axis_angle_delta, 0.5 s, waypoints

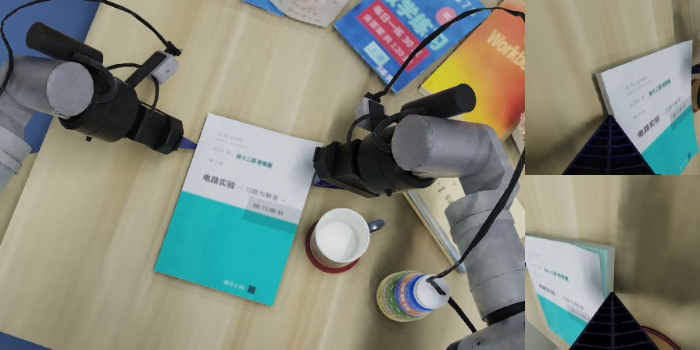R 409 -37 18, -4 49 -87, 5 -87 -49, 0. L 407 170 19, 17 -58 -80, -25 -81 53, 0. Camera 179 -21 1010, 21 7 -98, 30 -95 0

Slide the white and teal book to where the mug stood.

right position: -1.3 -0.7 0.3; rotation: 0.06 0.02 1.00 5.9
left position: 0.1 -2.3 0.3; rotation: -0.12 0.07 -0.99 1.9
